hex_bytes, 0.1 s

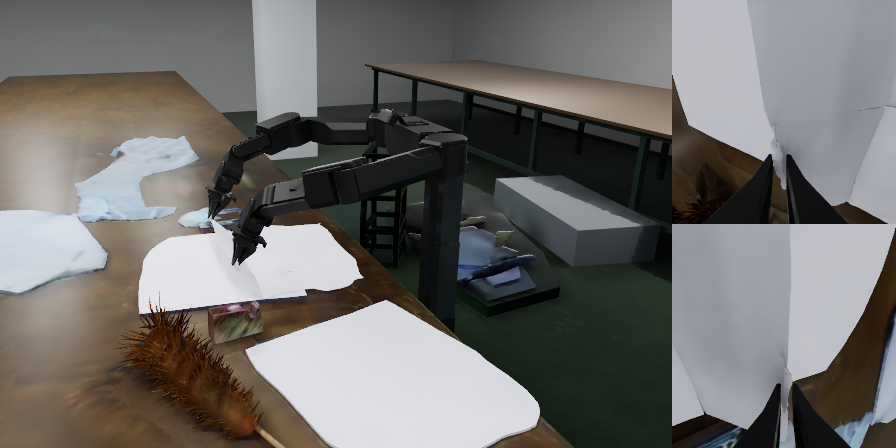R -424 680 1945, -42 89 -16, -84 -45 -30, 8. L -286 697 1591, -44 88 -15, 84 47 28, 10. Base. Camera 787, 0 34 94, 100 0 0

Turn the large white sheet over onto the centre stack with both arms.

8138C385072B8037FEF487E57458538C78027FBF5E800800800
